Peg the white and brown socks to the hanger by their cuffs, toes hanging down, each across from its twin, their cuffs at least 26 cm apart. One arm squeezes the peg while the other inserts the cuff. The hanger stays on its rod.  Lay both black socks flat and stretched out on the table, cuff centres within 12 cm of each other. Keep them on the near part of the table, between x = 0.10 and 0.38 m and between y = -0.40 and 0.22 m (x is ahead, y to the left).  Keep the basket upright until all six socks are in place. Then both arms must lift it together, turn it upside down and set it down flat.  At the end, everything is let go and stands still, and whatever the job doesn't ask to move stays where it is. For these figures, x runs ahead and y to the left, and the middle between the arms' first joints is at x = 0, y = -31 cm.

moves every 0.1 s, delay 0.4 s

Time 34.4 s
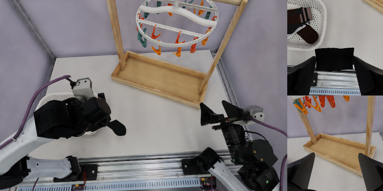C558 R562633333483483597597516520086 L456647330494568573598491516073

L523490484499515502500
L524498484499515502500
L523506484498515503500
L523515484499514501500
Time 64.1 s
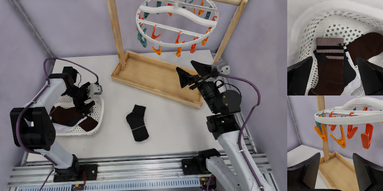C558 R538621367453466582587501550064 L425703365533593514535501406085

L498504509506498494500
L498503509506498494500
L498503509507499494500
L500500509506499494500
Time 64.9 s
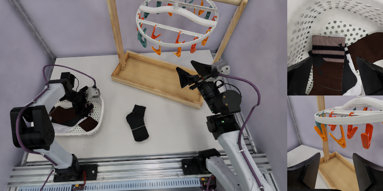C558 R538621367453466582587501550064 L421710364535592517540501409085

L502494506504501496500
L501494506504501497500
L501495505504501498500
L501495504503501499500
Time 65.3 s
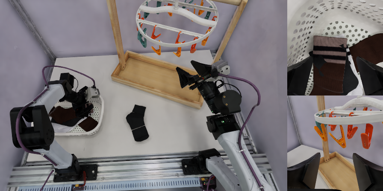C558 R538621367453466582587501550064 L421710365536592518541502409085

L501496502
hold
hold
hold
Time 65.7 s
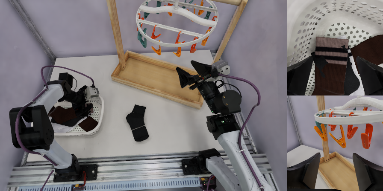C558 R538621367453466582587501550064 L421709366538590520541503409085

hold
R498498505500500500492 L500505501
R496497509500499500492 L500509501
R491494519500499499494 L501514502
R487488523502498499500 L501518500
R488482516504498500500 L501516500
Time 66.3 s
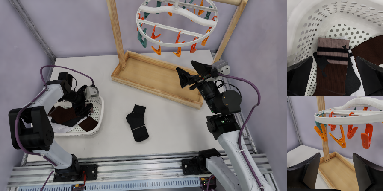C558 R538621367453466582587501550063 L422708366539590522540505409085

R489479513506499500500 L502517500
R491479511506500500500 L502518500
R491473509508500501500 L502519499497500501500
R494475509507500501500 L502518498496500501500
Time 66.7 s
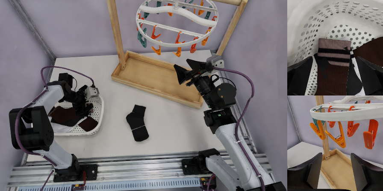C558 R535624374452471583586503551056 L422710367539589523540506409085

R496479507506501501500 L502514498497499501500
R497480505505501501500 L501512498497499501500
R496480505506501501500 L501510497497499501500
R496481505505501500500 L501509497496500501500
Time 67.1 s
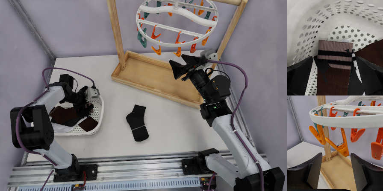C558 R531623379449472582585502553056 L422712367539589524540507409085

R496482506505501500500 L501509497496500501500
R496482505505501500500 L501509497496500501500
R498483502505501501500 L501508497497499501500
R499484500505501501500 L501505498
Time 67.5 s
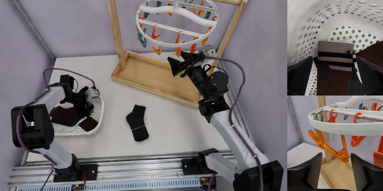C558 R530622381449472581584502554056 L422713368539589524540507409085

R500484498505501501500 L501503499
R500484498505501501500 L500503499
R500484498505501501500 L499502499
R500485498505501501500 L498502499
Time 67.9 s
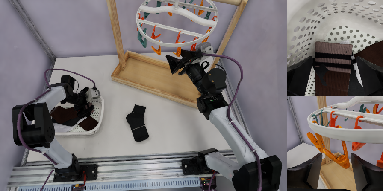C558 R528622383448472581584502554056 L422715367539589522540505409085

R501486498504501501500 L498502498
R501490498503501501500 L498502498
R501495499 L498502498
L499501499
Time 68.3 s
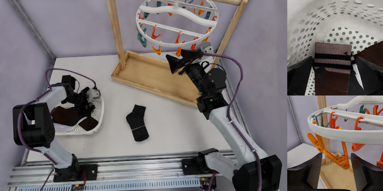C558 R528621383448471581584501554056 L423715367539590522540505409085

hold
hold
hold
L499500499499500500495
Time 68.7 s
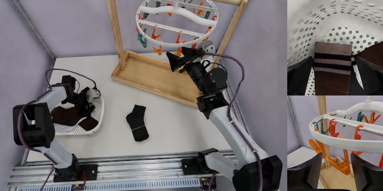C558 R528617383449467580584501554056 L422715367538590522541505409085

L499500499499500500495
L500500499499500500492
L500499500500500499492
L500499500500500499492
L500499501500500499492
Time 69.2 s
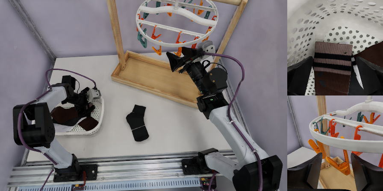C558 R528617383450467580585501553056 L422716367538590522541505409083

L500499501501501500492
L500499501501501500492
L499499501501500500492
L499499502501500500495
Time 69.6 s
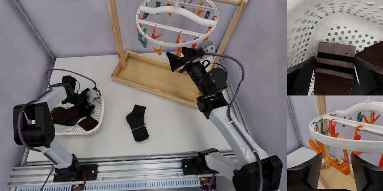C558 R528617383450467580585501553056 L422716367538590521541504409076

L499499502501500500495
R500502500 L499499502501500500506
R500502501 L499499502
R500502500 L499499502
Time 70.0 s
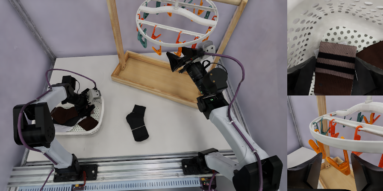C558 R529617383450467580585500553056 L422716366538590521541504409073

R500502501 L499499502
R500502501
R500502501
R500502501
R500502500
R500502500
R500502500
R500502500
R500502501
R499502500
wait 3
R500501500500500500460 L500494501
R500501500500500499460 L500490501
R500502500500500499460 L500480500
R500501500500500500478 L500469500
R500501500500500500480 L500456500500500500500
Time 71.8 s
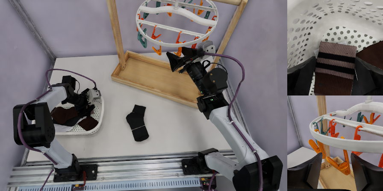C558 R529617383450467580585501553051 L422716366538590521541504409073

R500501500500500500481 L500446499
R500501500500500500481 L501442495
L501446491
L501453487497500499500
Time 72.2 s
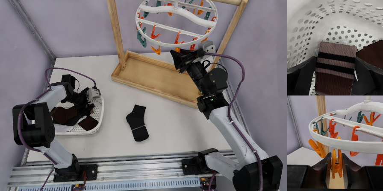C558 R529617383450467580585501553020 L422713367538590521541504409073

L501468486496500499500
L502472487497500499500
L502474488
L501472490
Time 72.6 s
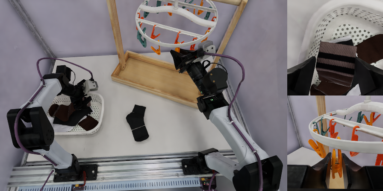C558 R529617383450467580585501553020 L422699370537590524541507409073

L501473492
L501475492
L502477492
L502477492
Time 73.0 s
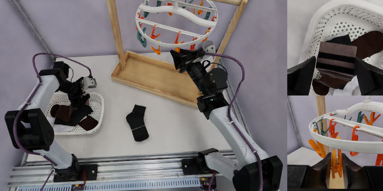C558 R529617383450467580585501553020 L422693369537590521541505409073

L501478493
L501478493
L501481493
L501485493
